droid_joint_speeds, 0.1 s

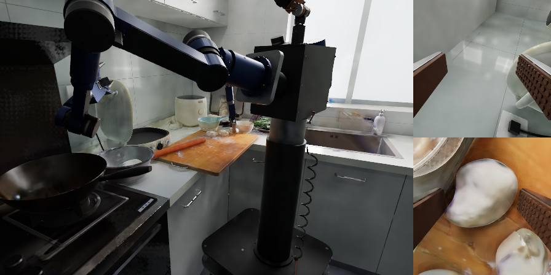R joints -8 54 -82 -86 -77 11, 455 -294 42, -9 -10 -99, -74 67 0, 69. L joints 51 -7 -102 -67 -84 53, 505 480 438, 63 -70 33, 7 -37 -93, 69. Camera -453 883 490, 66 -68 -32, -71 -70 0

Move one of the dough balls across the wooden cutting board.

[-0.02, 0.03, 0.03, -0.01, 0.01, -0.01, 0.08, 0.00, 0.00, 0.00, 0.00, 0.00, 0.00, 0.07]
